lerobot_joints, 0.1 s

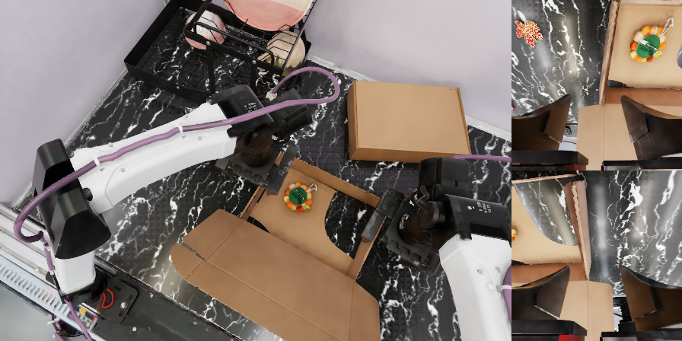R joints 16 107 89 -65 3 20, 335 -205 104, 14 -1 -99, -9 -100 0, 79. L joints -32 119 107 -71 -5 -33, 336 92 112, 15 0 -99, 2 -100 0, 80. Camera 146 -20 750, 31 17 -94, 45 -89 -1
{"right_j1.pos": 15.6, "right_j2.pos": 107.2, "right_j3.pos": 89.0, "right_j4.pos": -64.6, "right_j5.pos": 2.6, "right_j6.pos": 20.5, "right_grip.pos": 92, "left_j1.pos": -32.2, "left_j2.pos": 118.6, "left_j3.pos": 106.8, "left_j4.pos": -71.4, "left_j5.pos": -4.5, "left_j6.pos": -32.6, "left_grip.pos": 93}

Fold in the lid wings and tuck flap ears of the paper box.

{"right_j1.pos": 8.8, "right_j2.pos": 90.8, "right_j3.pos": 84.3, "right_j4.pos": -67.8, "right_j5.pos": -0.5, "right_j6.pos": 22.6, "right_grip.pos": 92, "left_j1.pos": -28.3, "left_j2.pos": 100.7, "left_j3.pos": 95.9, "left_j4.pos": -69.3, "left_j5.pos": -3.7, "left_j6.pos": -37.4, "left_grip.pos": 93}
